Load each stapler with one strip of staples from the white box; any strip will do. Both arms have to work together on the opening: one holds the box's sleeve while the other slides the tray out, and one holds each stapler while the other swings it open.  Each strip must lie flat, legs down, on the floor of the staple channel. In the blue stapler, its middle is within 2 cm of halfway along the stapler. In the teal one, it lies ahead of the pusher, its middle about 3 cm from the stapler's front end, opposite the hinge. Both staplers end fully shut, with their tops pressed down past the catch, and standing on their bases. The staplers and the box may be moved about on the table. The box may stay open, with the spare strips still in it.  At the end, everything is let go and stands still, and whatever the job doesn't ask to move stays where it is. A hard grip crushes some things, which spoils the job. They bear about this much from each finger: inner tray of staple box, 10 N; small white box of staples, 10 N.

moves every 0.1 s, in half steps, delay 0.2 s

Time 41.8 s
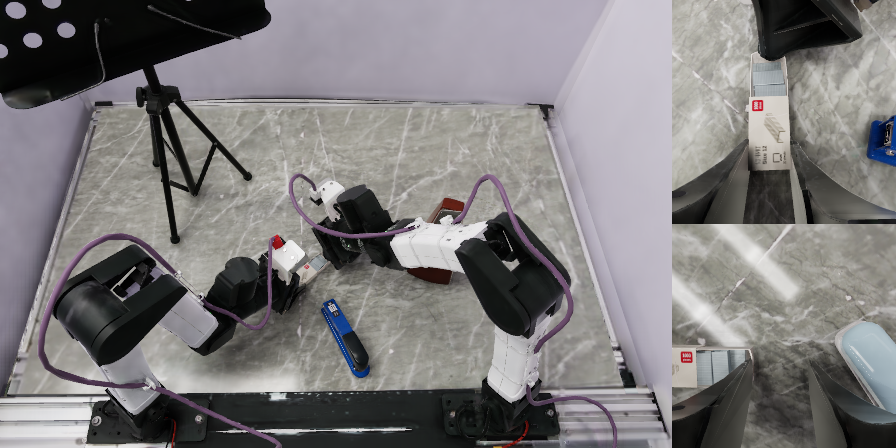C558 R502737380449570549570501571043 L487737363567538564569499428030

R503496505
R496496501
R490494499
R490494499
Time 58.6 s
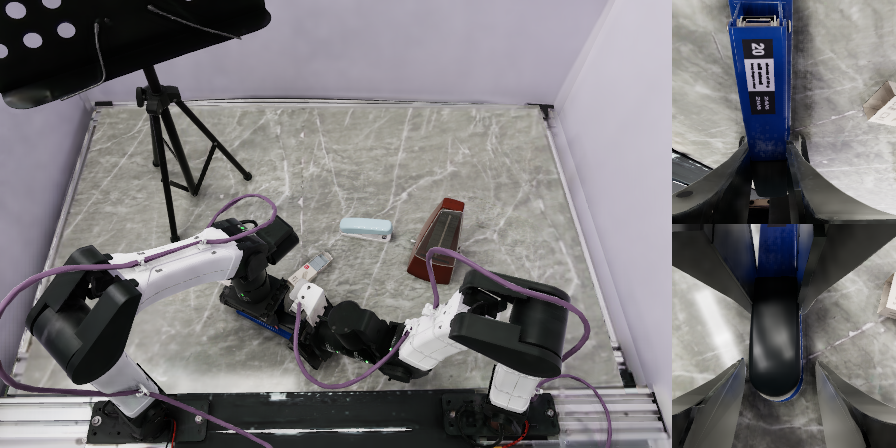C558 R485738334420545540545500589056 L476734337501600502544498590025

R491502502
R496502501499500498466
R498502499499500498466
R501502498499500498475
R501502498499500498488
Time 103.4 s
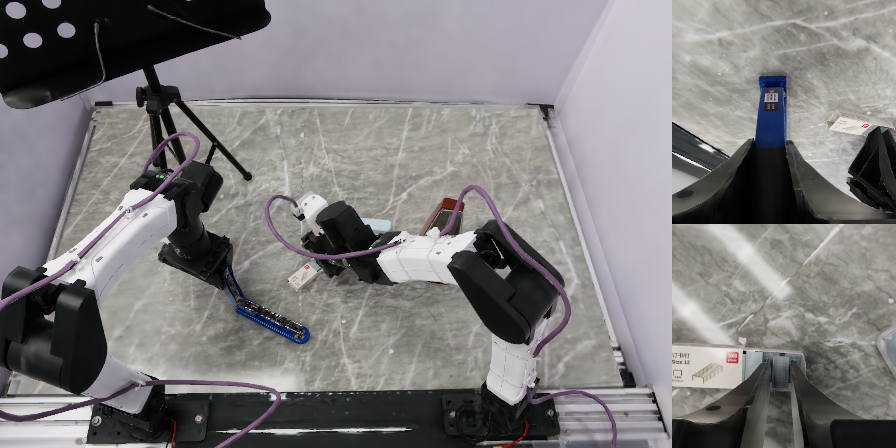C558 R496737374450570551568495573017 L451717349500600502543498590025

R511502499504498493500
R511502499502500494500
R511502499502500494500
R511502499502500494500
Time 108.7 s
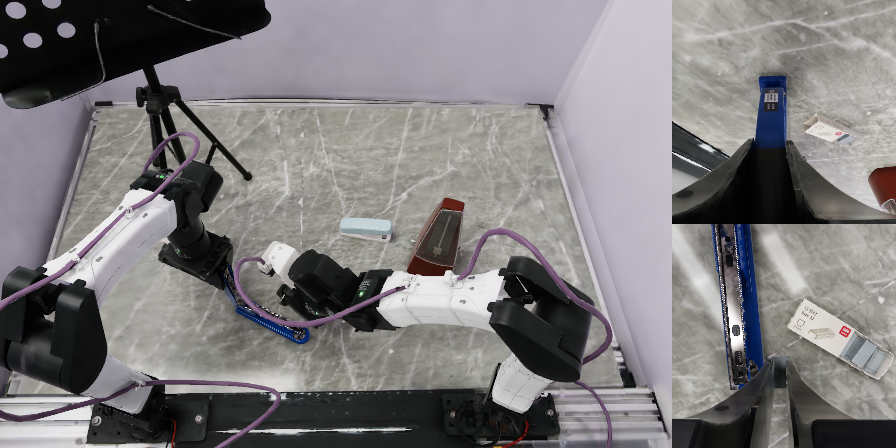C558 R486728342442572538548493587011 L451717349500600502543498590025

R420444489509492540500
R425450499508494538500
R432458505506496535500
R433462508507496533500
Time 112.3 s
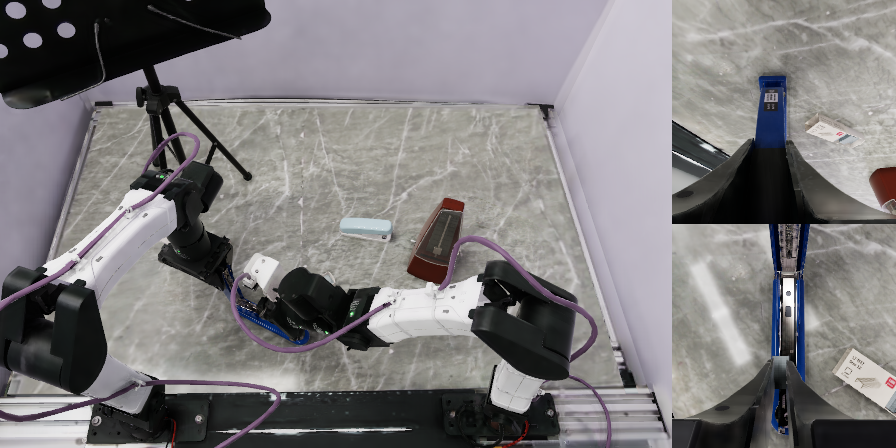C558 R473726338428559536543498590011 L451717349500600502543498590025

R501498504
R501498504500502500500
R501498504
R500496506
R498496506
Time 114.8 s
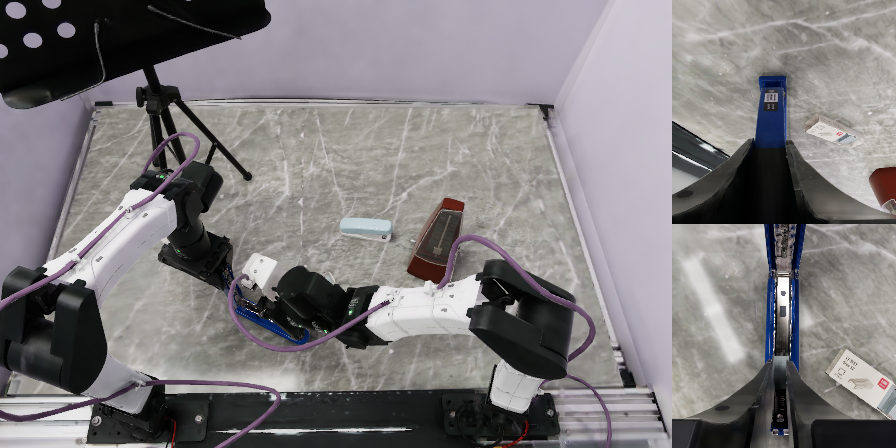C558 R474727339429560537542494591011 L451717349500600502543498590025

R502526499500498492500
R502516499
R501506498
R503506497
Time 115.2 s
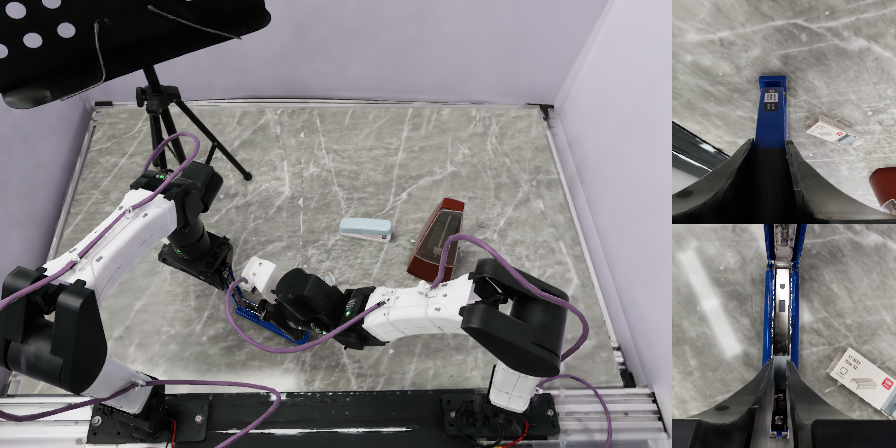C558 R474730339430562536541493591011 L451717349500600502543498590025

R502506499
R502506499
R502506499
R502506499
R504506501
R504506501
R502506499
R503506497
R503506497
R503506497
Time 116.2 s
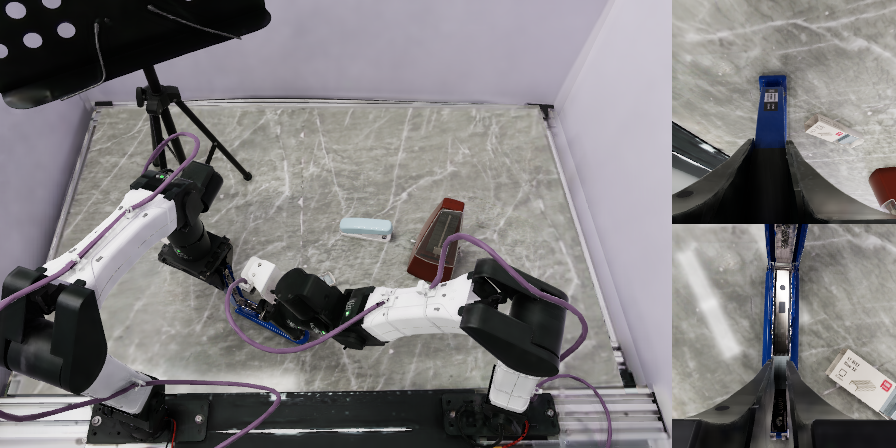C558 R474730339430561537541492591011 L451717349500600502543498590025

R503504497503500497500
R502506494
R502504494506500495500
R500504492506500495500
R500504492504500495500
R500504492
R500504492
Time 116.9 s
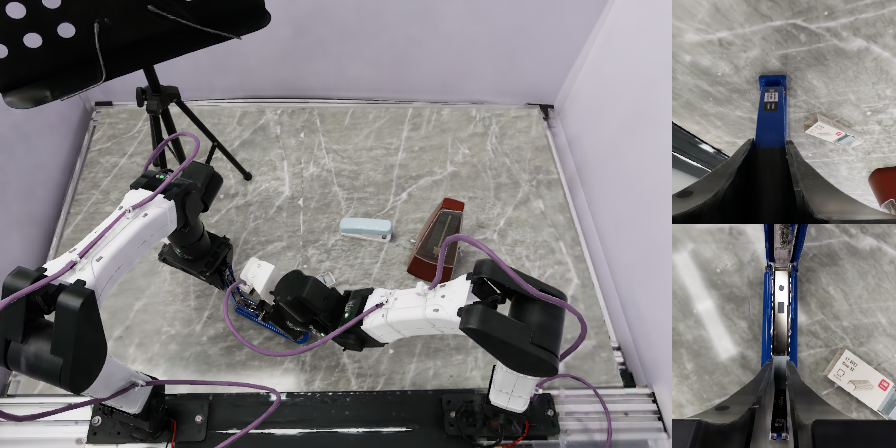C558 R474730339431561539542490590011 L451717349500600502543498590025

R502506492
R502506492
R502506492
R502504492
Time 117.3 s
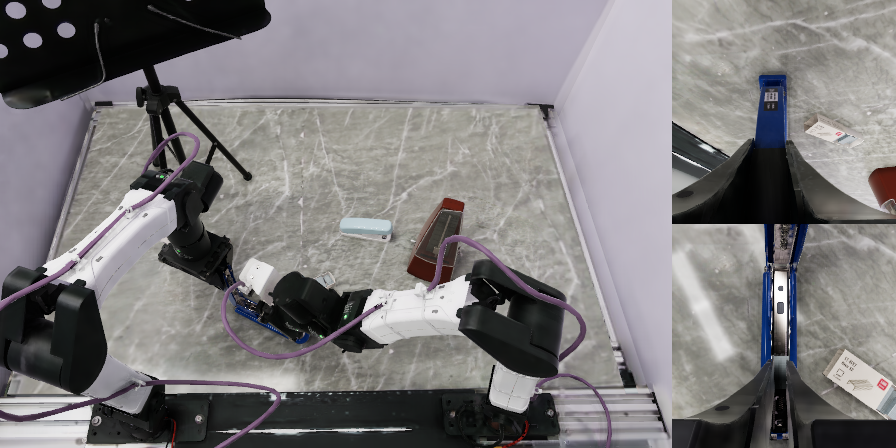C558 R474730339431561540542489590011 L451717349500600502543498590025

R502504492
R502504492
R502504492
R504504495
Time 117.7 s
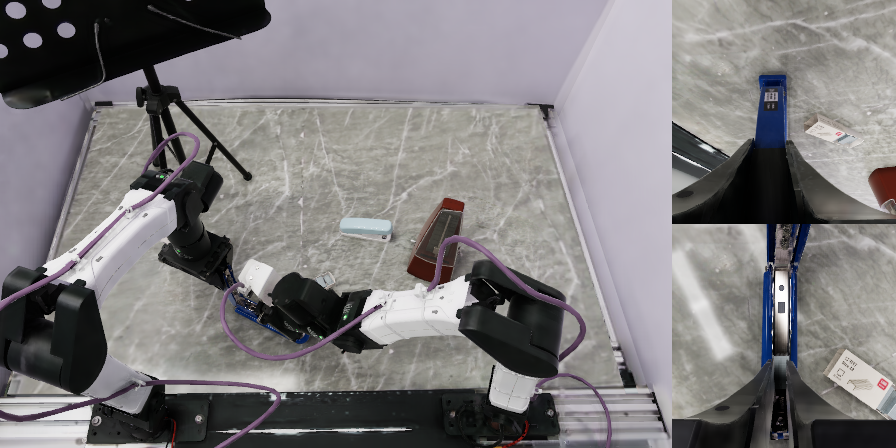C558 R474730339432561540542488590011 L451717349500600502543498590025

R503504497
R503504497
R503504497
R503504497
R503504497
R503504497
R503504497
R503504497
R502504499
R504504499496502499500
R506504502494504500500
R505504504493506502500
R505504506490508505500
R506504508491508504500
R506504508493506504500
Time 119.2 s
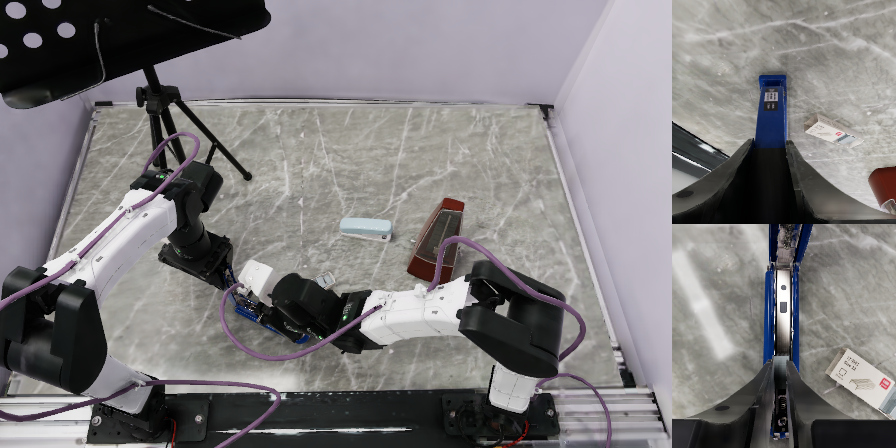C558 R474730339432561540542489590011 L451717349500600502543498590025

R505504506493504502500
R505504504493504502500
R505504504496504501500
R505504504
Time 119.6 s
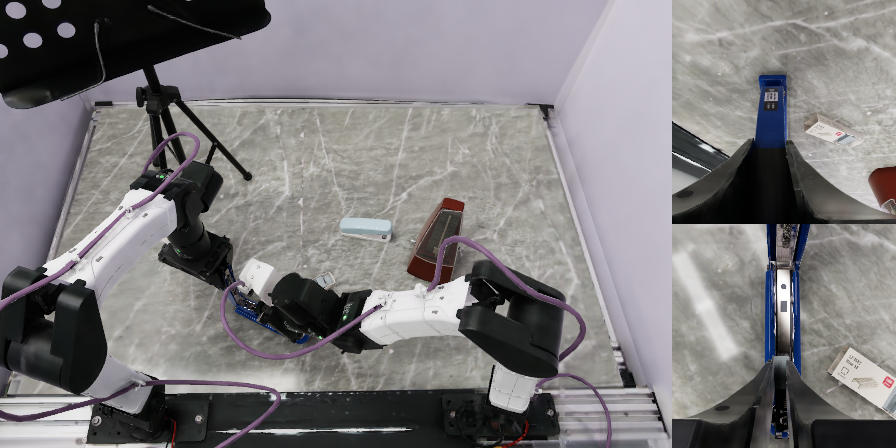C558 R474730339432562540544491589011 L451717349500600502543498590025

R504504501
R504504501
R504504501
R504504501
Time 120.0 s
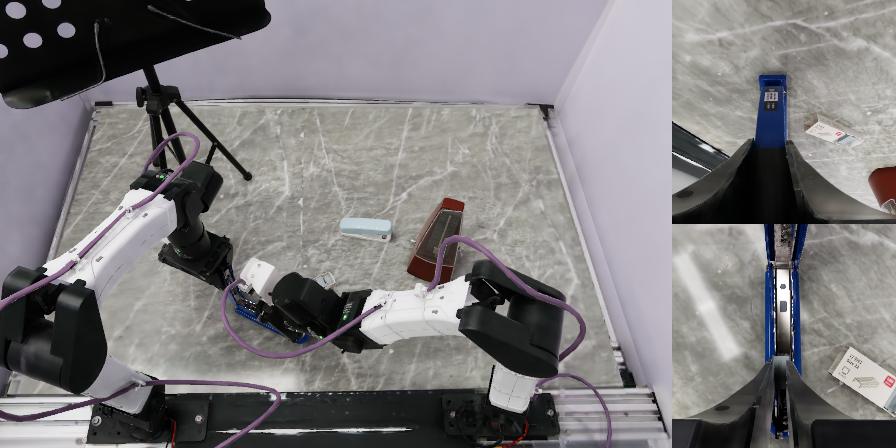C558 R474730339432562540545492589011 L451717349500600502543498590025

R504504501
R504504501
R504504501
R501490502501500502500
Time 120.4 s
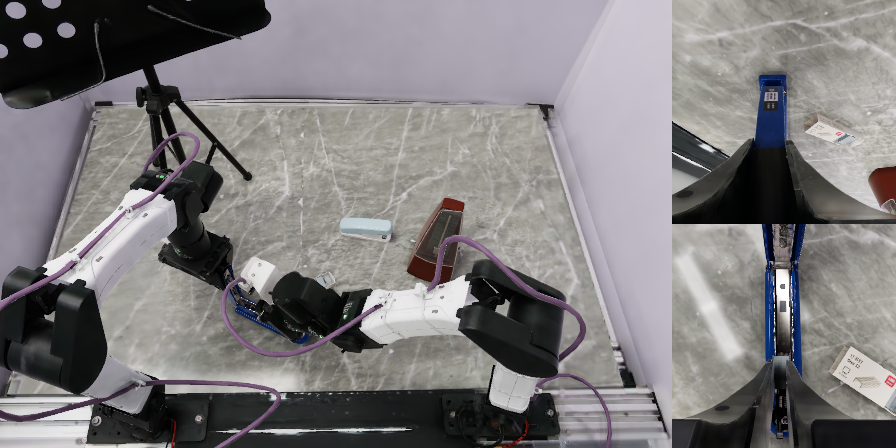C558 R474730339432562539545493589011 L451717349500600502543498590025

R501474504502500507500
R499460504504500509500
R496448505507500512500
R496448507507502512500
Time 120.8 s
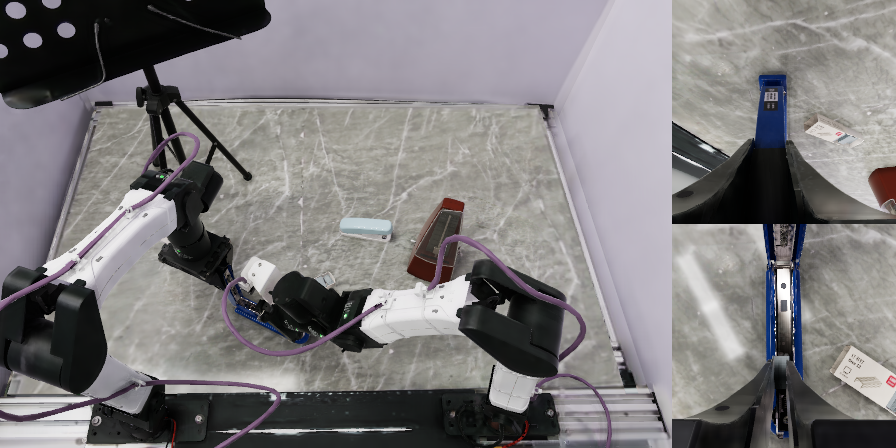C558 R474730339432562539545494589011 L451717349500600502543498590025

R491448510508502515500
R488452513508502523500
R487456515508500529500
R487456517508502529500
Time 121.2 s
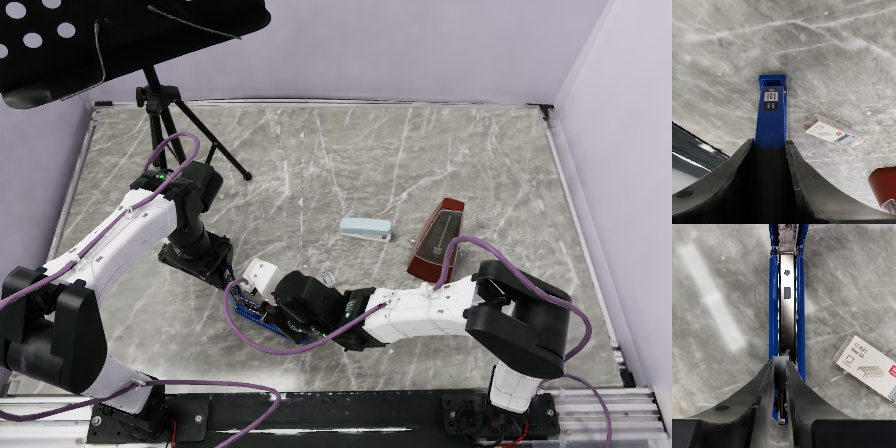C558 R476730337433565536544495590011 L451717349500600502543498590025

R487462517508500529500
R489468518508500529500
R489468518509500527500
R489468518508502521500
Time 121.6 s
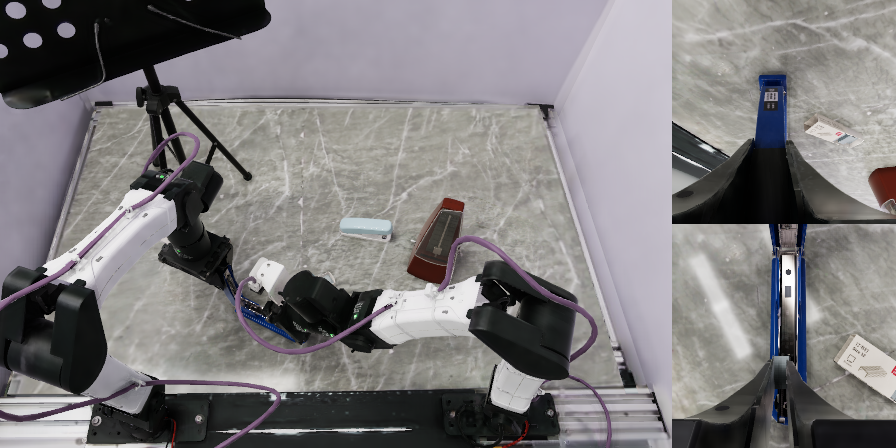C558 R476730337428561535543499590011 L451717349500600502543498590025

R489468518510504515500
R489470516509504513500
R489470516509504513500
R489470516511504513500
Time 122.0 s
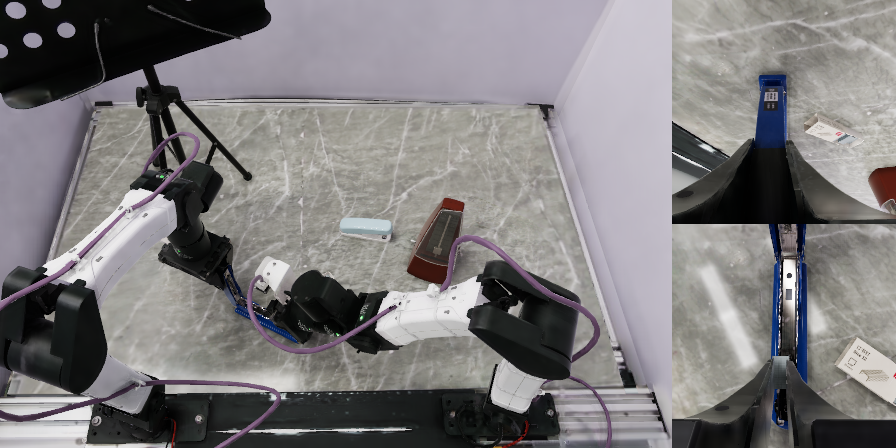C558 R476730337425557534542502591011 L451717349500600502543498590025

R489470516509504513500
R489470516509504511500
R490472514508504509500
R490472514508504509500
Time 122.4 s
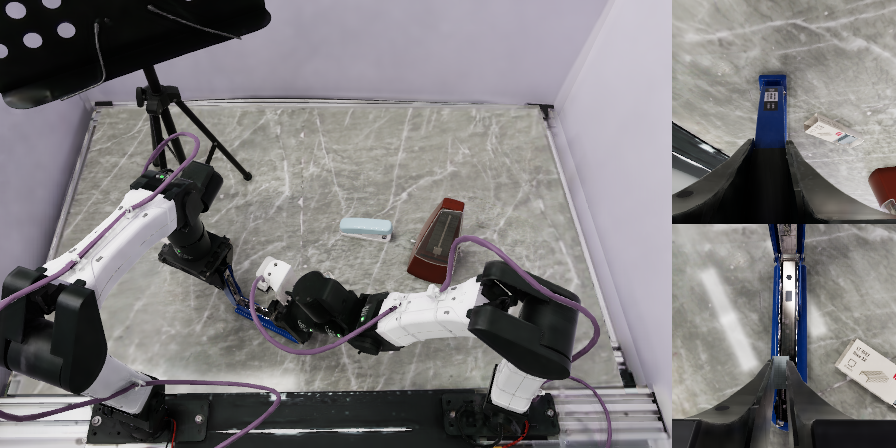C558 R476729337424556534542502591011 L451717349500600502543498590025

R489472509505502510500
R489472509505502510500
R488476505504500507500
R491482502503498505500
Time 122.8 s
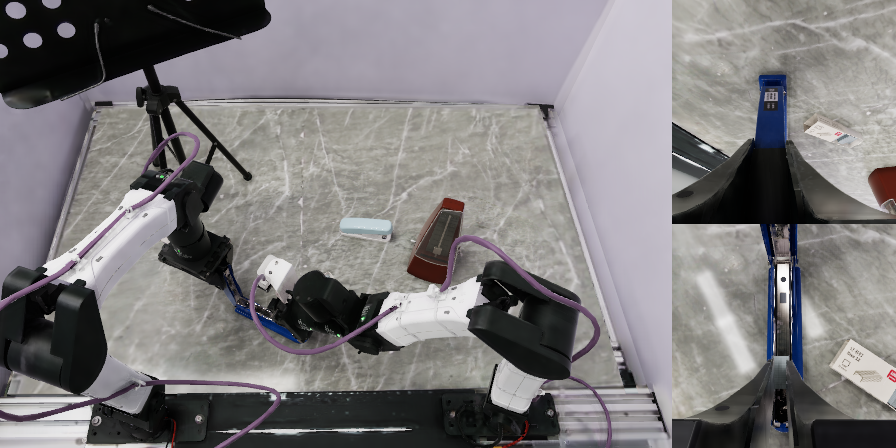C558 R476729338425555536544501590011 L451717349500600503543498590025

R494490500
R494494498
R494496498
R494496498
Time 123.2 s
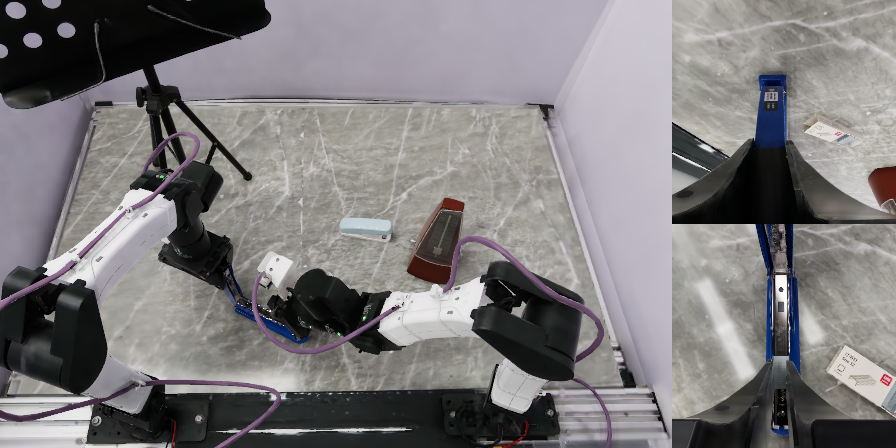C558 R475727339424553538544500590011 L451717349500600503543498590025

R494496498
R494496498
R494496498
R494494498
R494496498
R496496499
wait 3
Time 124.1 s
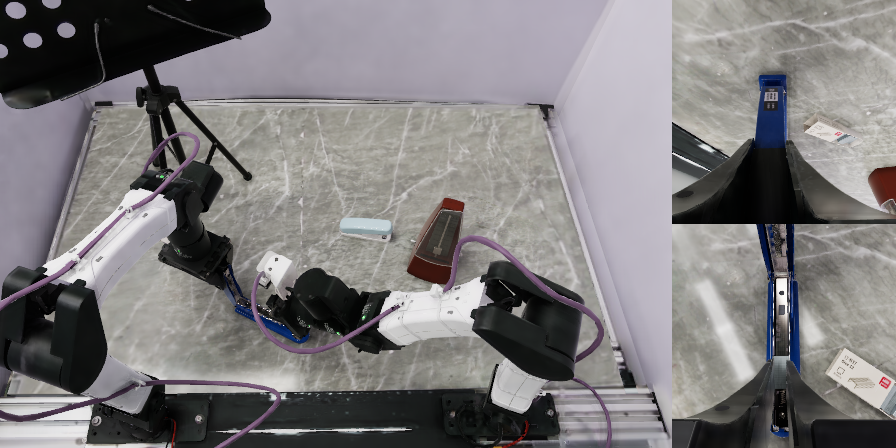C558 R475726339423552538544500590011 L451717349500600503543498590025

hold
R500506500
R502512501499500498500
R502518499
R502524499497500495500
R504530499498500493500
R504534499496500491500
R504534499496500491500
R504534499496500491500
R504532499496500491500
R507532498496500493500
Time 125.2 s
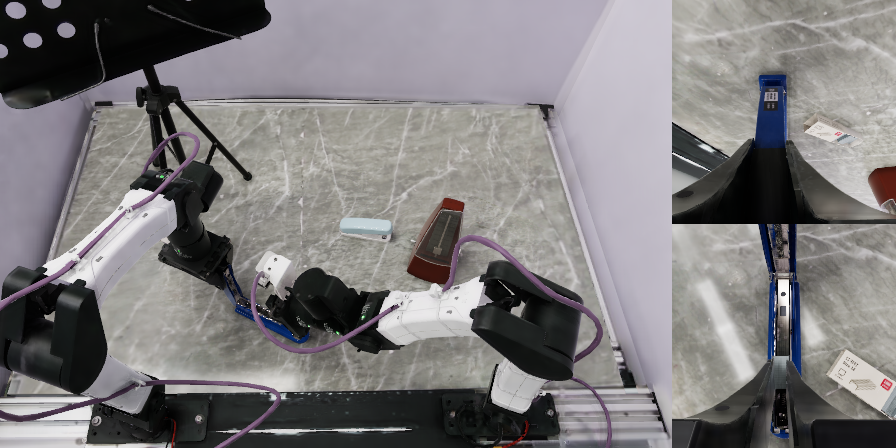C558 R475726339423552537543500590011 L451717349500600503543498590025

R507528498498500493500
R507520498
R506510500
R504506499
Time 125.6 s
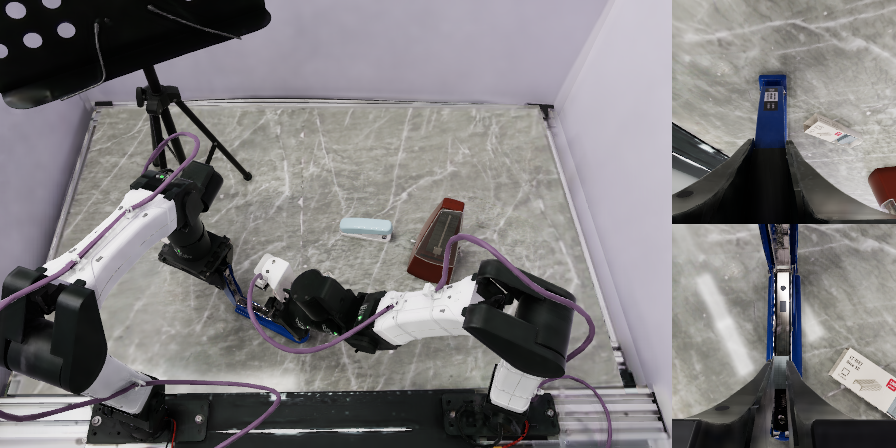C558 R475729339424554536543500590011 L451717349500600503543498590025

R504506499
R504506499
R504506499
R504506499
R504506499
R504506499
R504506499
R504506499
R504506499
R505504497
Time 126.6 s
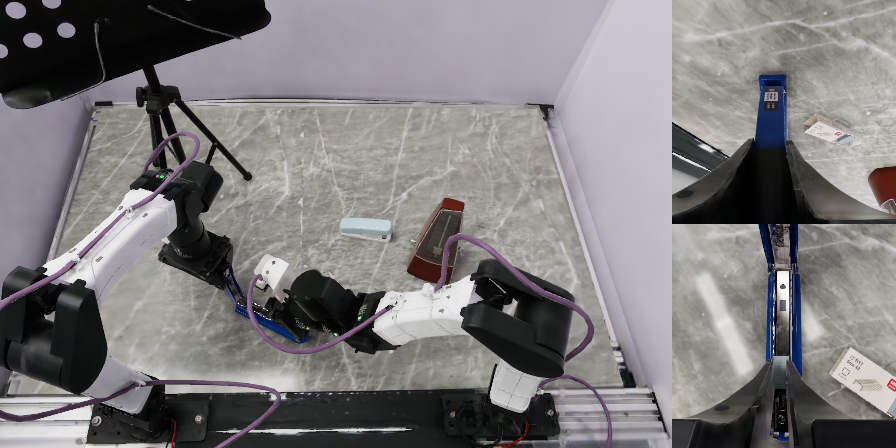C558 R475729339424554536543500590011 L451717349500600503543498590025

R505506497
R505506497
R504506499497500497500
R504506499494500498500
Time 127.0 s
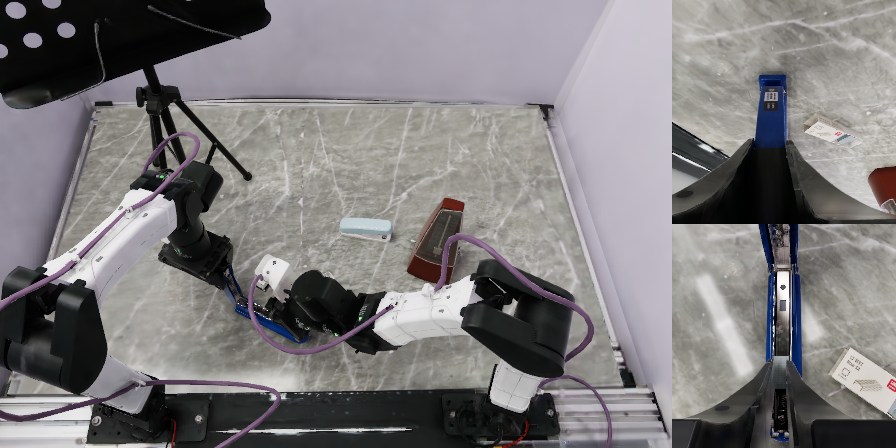C558 R475729339424554536543500590011 L451717349500600503543498590025

R506504502494500498500
R506504502492502500500
R506506502492502500500
R507506504492502500500
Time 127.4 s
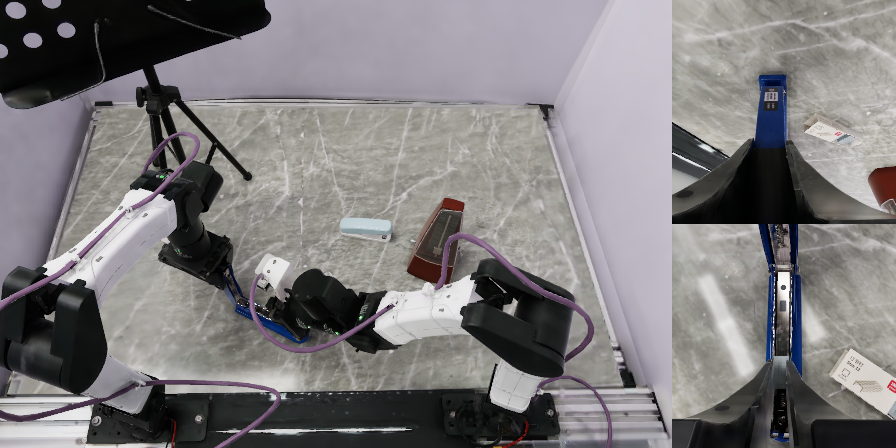C558 R475729339423554535542501591011 L451717349500600503543498590025

R506504502494502500500
R506506502494502498500
R506506502
R506506502
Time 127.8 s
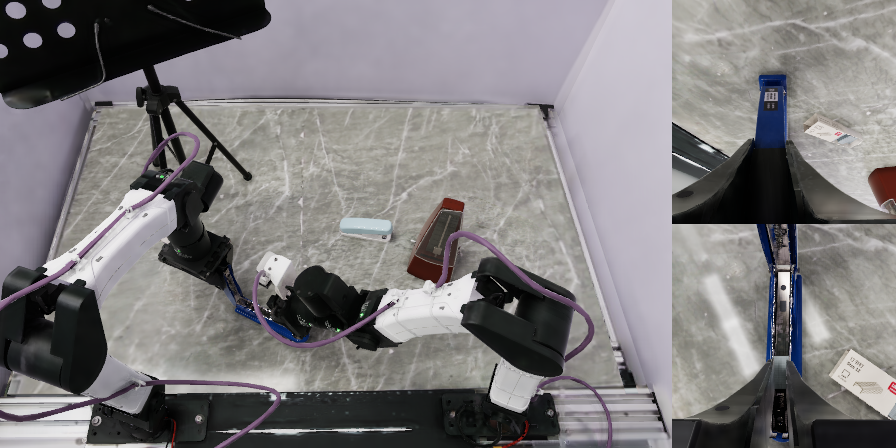C558 R475729339423554534542503591011 L451717349500600503543498590025

R506506502
R506506502
R506506502
R506506502
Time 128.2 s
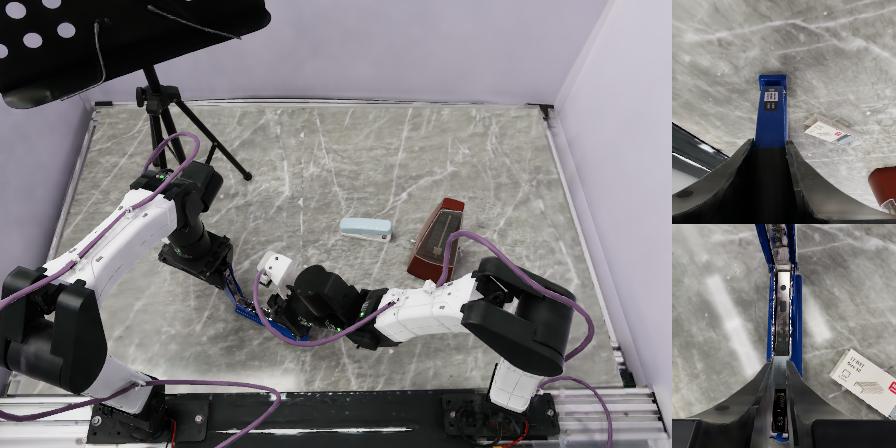C558 R475729339422554533542504591011 L451717349500600503543498590025

R506506502
R506506500
R504504501
R504504499
R504504501
R504504501499502496540
R504504501499502498540
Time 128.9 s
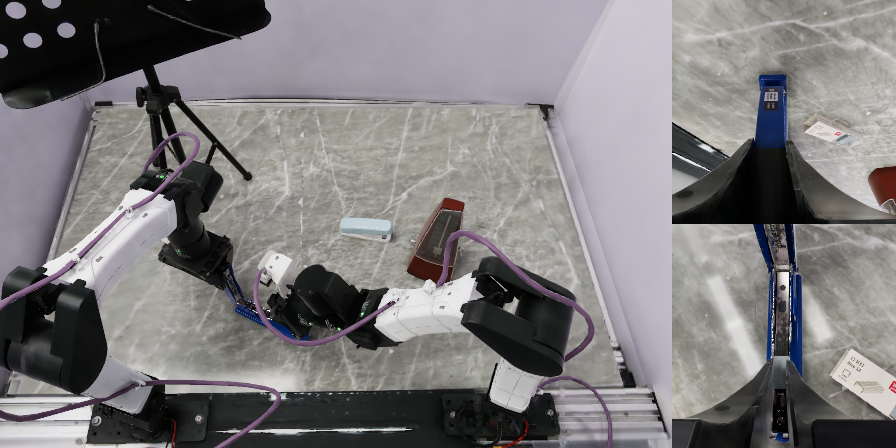C558 R475729340422554533542505590011 L451717349500600503543497590025

R502502501501502498536
R484480504505500510507
R476472504506498514500
R476472504506498514500
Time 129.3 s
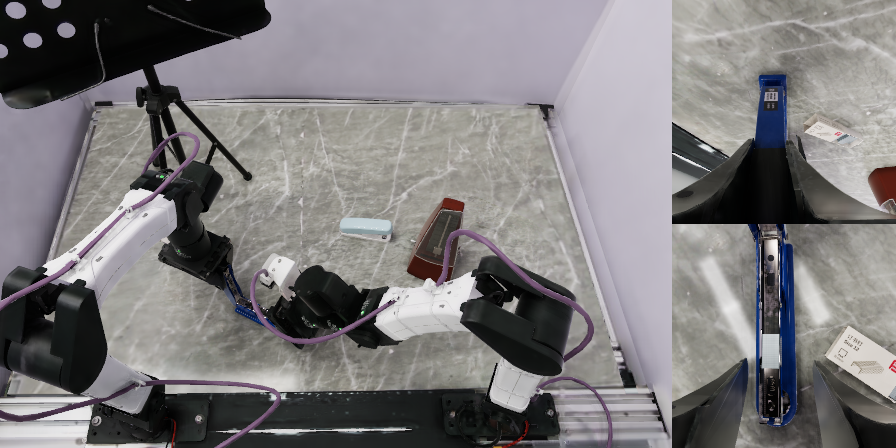C558 R479734339428561533544504590053 L451717349500600503543497590025

R476472504506498514500
R478474504506498514500
R499492496508500515500
R517508486509500513500
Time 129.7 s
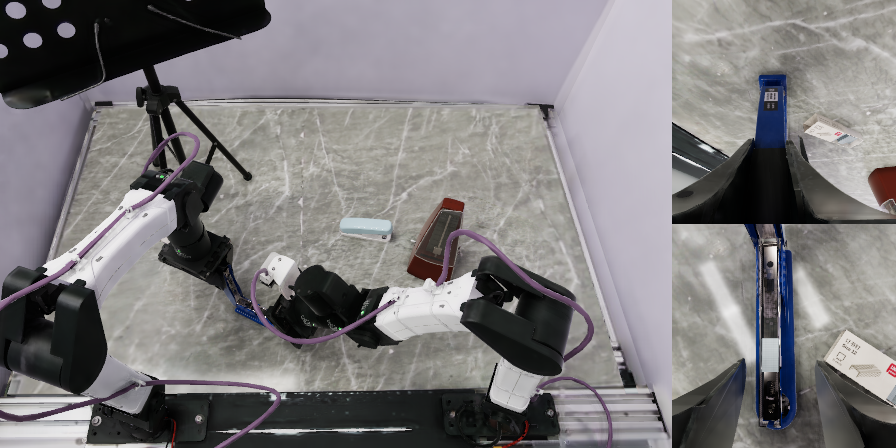C558 R478732340427559534544504590055 L451717349500600503543497590025

R531524478510500509500
R522512481508500509500
R508494488509500513500
R503488490511500513500
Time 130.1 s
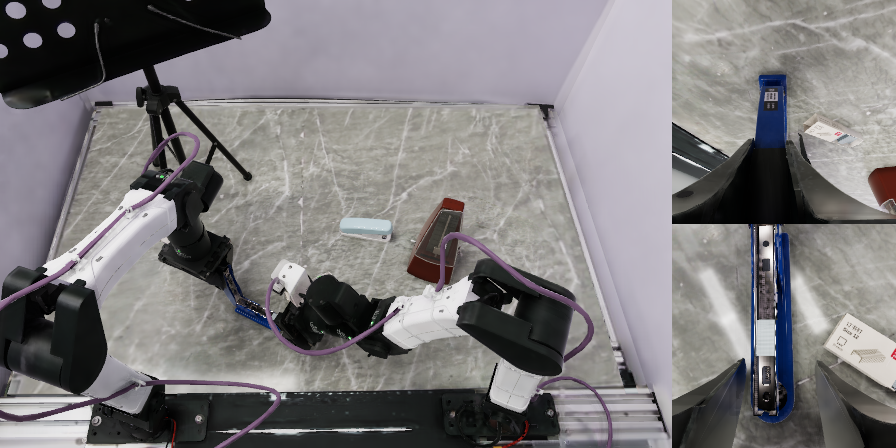C558 R482737338425556536545503589055 L451717349500600503543497590025

R507494490509500511500
R510498486508498509500
R507498490508498509500
R507498490507498506500
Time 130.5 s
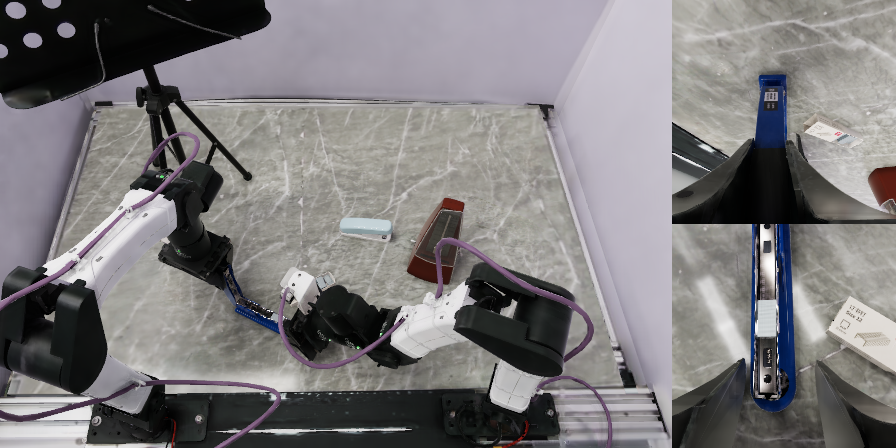C558 R483738337423552538545502589055 L451717349500600503543497590025

R509502490507498506500
R510504488507498504500
R507504490506498502500
R502504492
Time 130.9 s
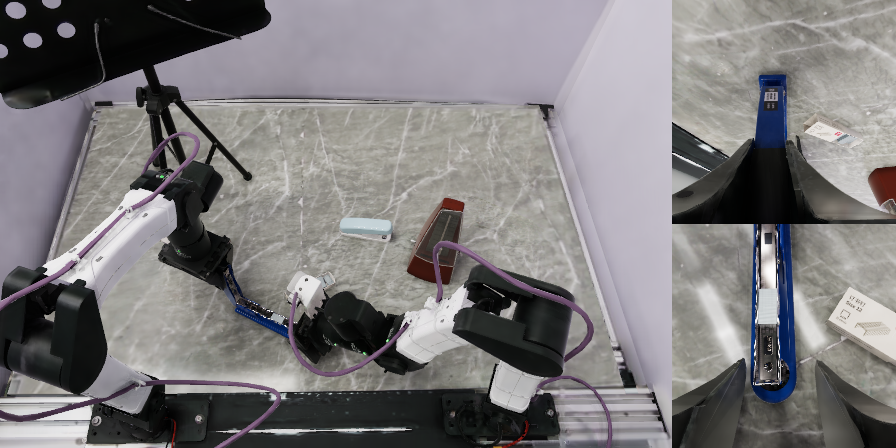C558 R485738336422548539546502589055 L451717349500600503543497590025

R500504494
R502506494
R502506494
R502508492
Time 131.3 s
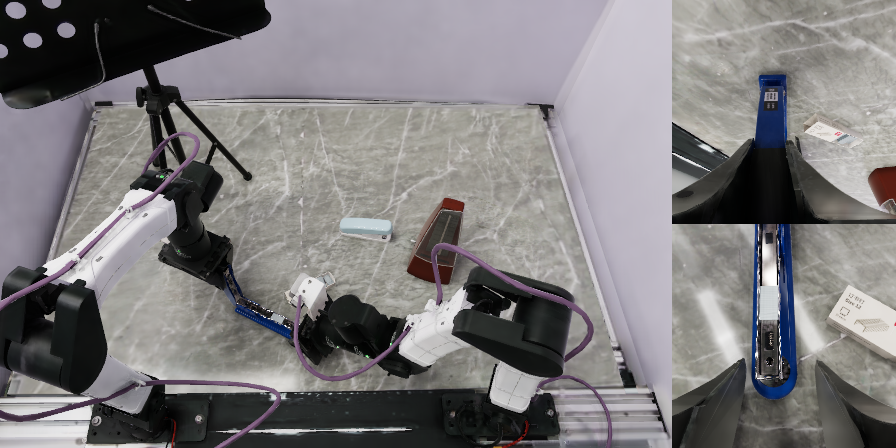C558 R485737336421546540546501589055 L451717349500600503543497590025

R504508495501498496467
R504508495501498498467
R504504499501500498476
R504504499501500498488
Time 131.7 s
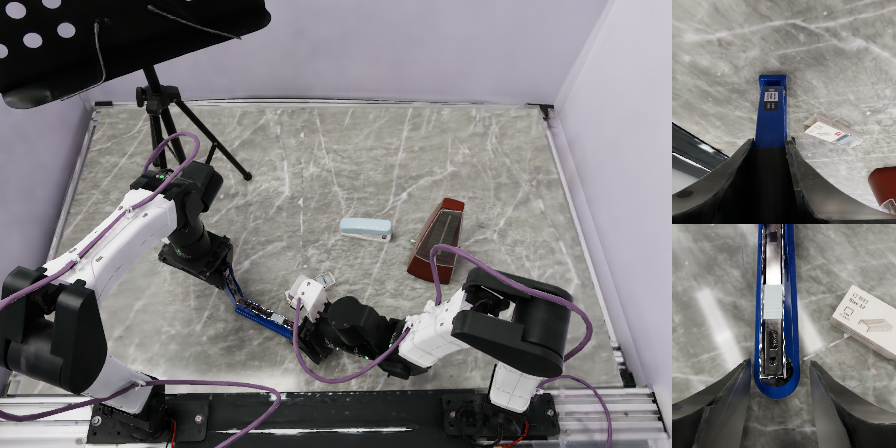C558 R485738335421546540545500589040 L451717349500600503543497590025

R502504499499500498488
R502504499499500498488
R502504499
R502504499
R502504499
R502504499
R502504499
R502504499
R502504499
R502504499
R502504499
R502504499
R502504499
R502504499
R502504499
R502504499 L504496499
R502504499 L511494499
R502504499 L517490499
R502504499 L521488500
L528488498
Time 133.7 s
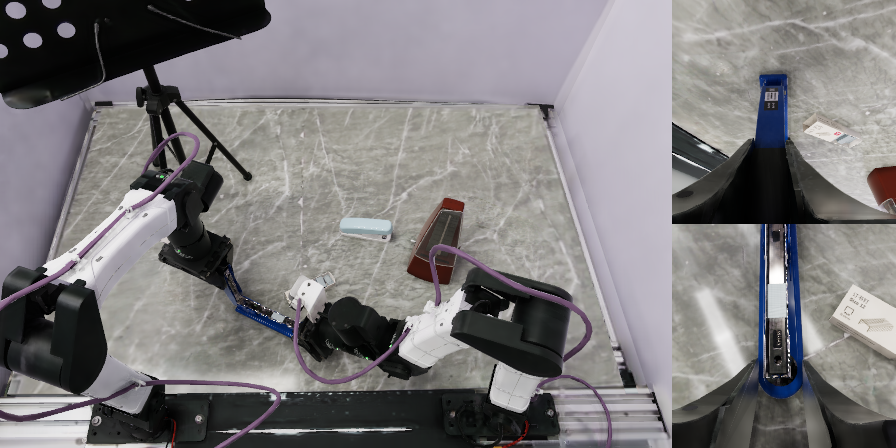C558 R485738335421546540545500589035 L452717349500600503543497590025

L530490496
L533492493
L533494493
L538496490
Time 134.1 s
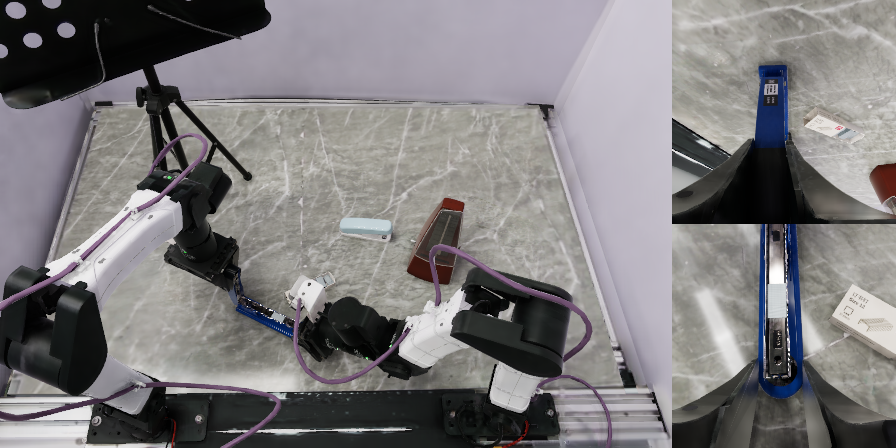C558 R485738335421546540545500589035 L454716348500600503544498590025

L538498490
L543504487
L545508488
L548516487499494498500
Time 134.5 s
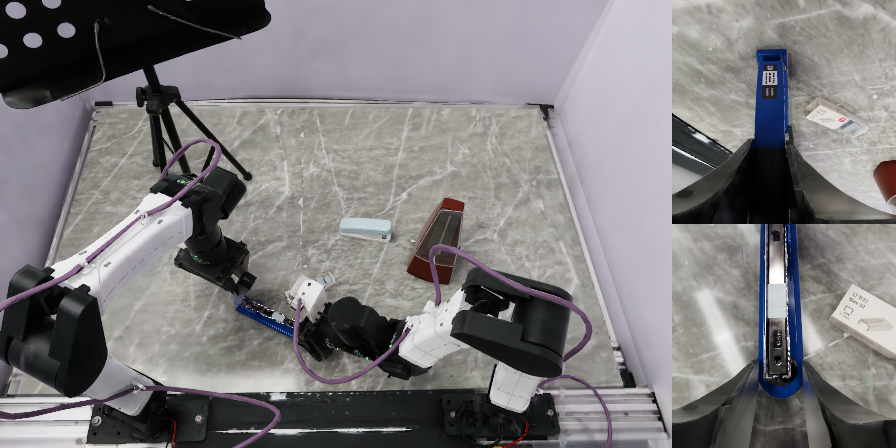C558 R485738335421546540545500589035 L459716346500600503544498590025

L547524482499494498500
L549532483497492497500
L549540483499494498500
L546546484497494497500
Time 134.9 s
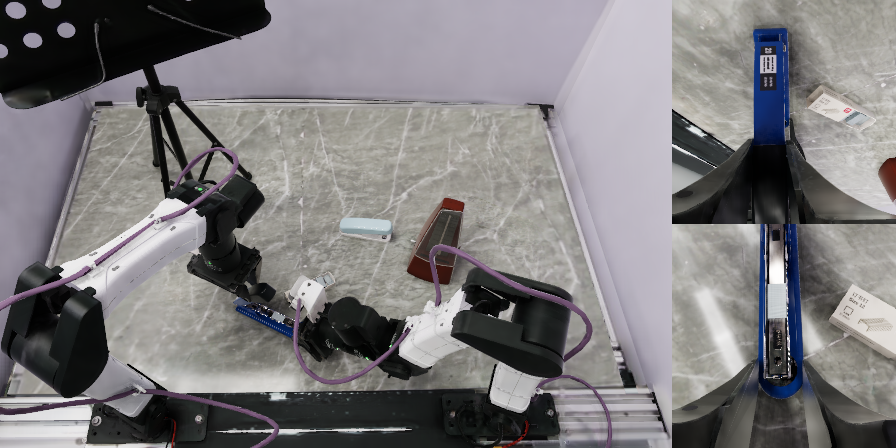C558 R485738335421546540545500589035 L465718343499600503544498590025

L543552487499494498500
L529540492499494498500
L524540495
L522538496
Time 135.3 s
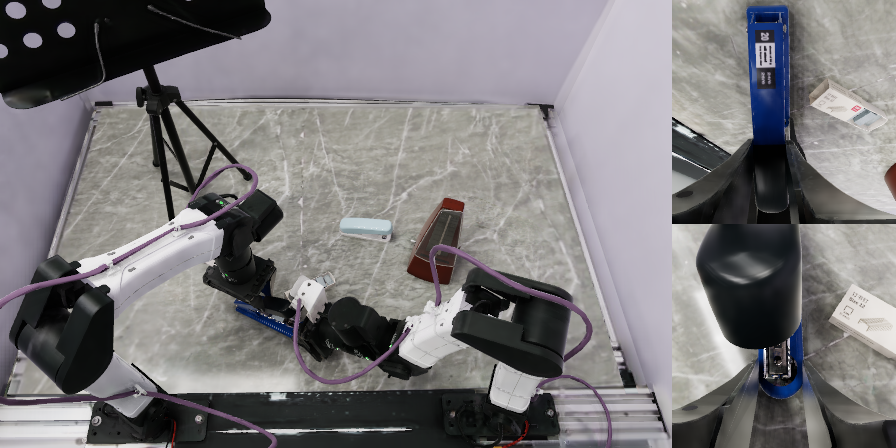C558 R485738335421546540545500589035 L470722341499600502544498590025

L522540496
L520534497
L515532498
L513528499
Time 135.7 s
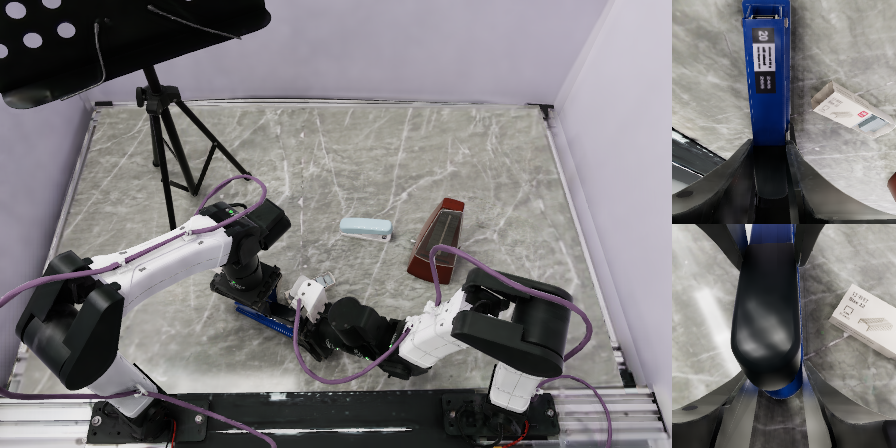C558 R485738335421546540545500589035 L472726340499600502543498590025

L513532499
L513536499
L515540498
L513538499
